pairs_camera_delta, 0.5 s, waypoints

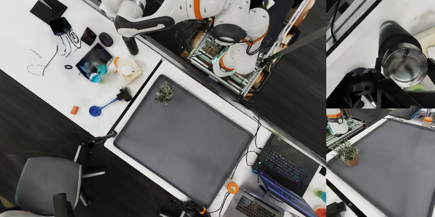R -213 -437 947, -1 6 100, 18 98 -5, 65. Camera 1169, 0 -6 -100

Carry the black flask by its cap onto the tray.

position x=+0 y=-2 z=-27 rotation rx=+0.5 ry=+0.4 rz=-0.1 grip=-25
